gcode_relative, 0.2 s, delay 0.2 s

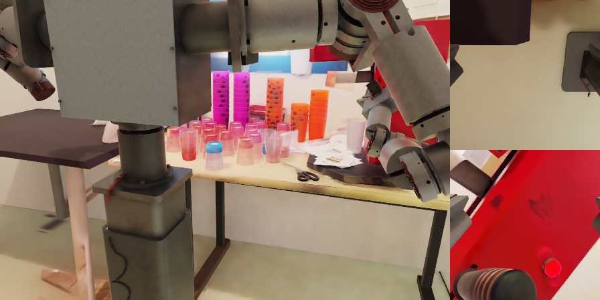R 437 -514 343, 95 -8 29, -25 -74 62, 81. L 308 471 184, -3 1 -100, 0 -100 -1, 82. Camera -682 -428 456, 89 33 -30, 34 -94 -1

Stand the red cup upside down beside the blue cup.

T1 G91 G1 X21.1 Y12.5 Z-16.4 A-7.3 B0.7 C-4.5 S82.6
